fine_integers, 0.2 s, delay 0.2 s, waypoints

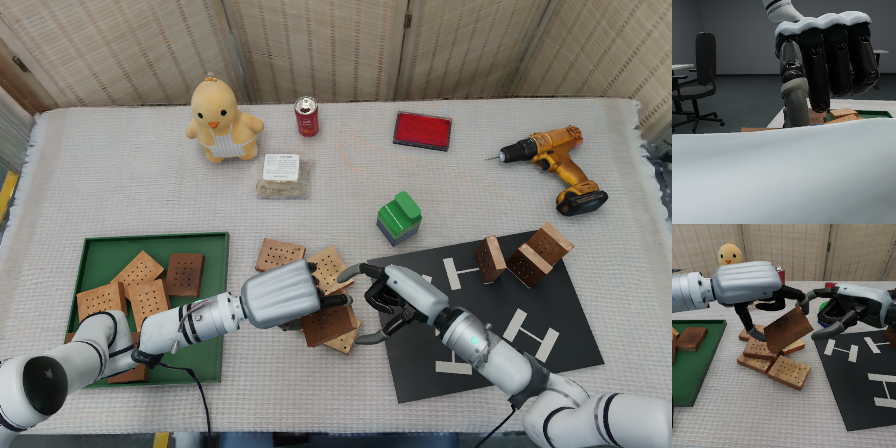R 374 -42 174, -24 97 0, 97 24 -5, 91, tips -23 73 143, -26 152 150, -37 81 95, -41 87 70, -53 92 57. L 375 7 165, -11 -53 -84, 25 -83 50, 85, tips 0 74 139, 12 150 148, 23 82 97, 37 84 82, 59 86 88. Camera 197 -27 902, 41 1 -91, -3 -100 -2
37433,-4231,17357,-10536,-12909,-9894,9081,-2302,7280,14276,-2645,15164,14958,-3665,8098,9464,-4122,8686,7034,-5337,9152,5743,37468,731,16544,25687,2813,-2333,8538,31,7438,13937,1199,14975,14809,2271,8183,9694,3705,8386,8203,5925,8551,8758

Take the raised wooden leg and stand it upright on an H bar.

37266,-3025,17157,-10537,-13006,-9913,9608,-2299,7325,14254,-2659,15118,14962,-3665,8098,9464,-4122,8686,7034,-5337,9152,5743,37443,572,16551,25674,2782,-2347,4096,31,7430,13942,1202,14956,14812,2271,8183,9694,3705,8386,8203,5925,8551,8757
